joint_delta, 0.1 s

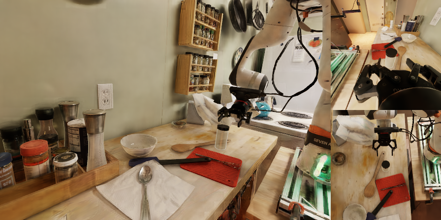R joints -11 10 -18 -151 59 102 13, 325 46 108, 2 91 -40, 100 -2 1, 88. Camera 64 762 323, 65 -72 -23, -73 -68 5

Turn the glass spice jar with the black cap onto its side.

R532550538495563545471498
